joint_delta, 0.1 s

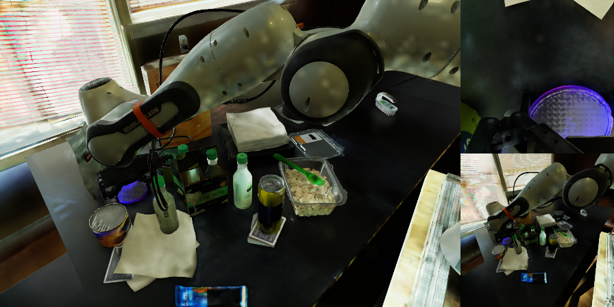R joints 15 80 6 -44 -8 123 40, 746 235 2, 0 0 -100, 33 94 0, 82. Camera 178 490 560, 51 -62 -60, -79 -61 -4

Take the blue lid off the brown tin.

R500500500500500500499464
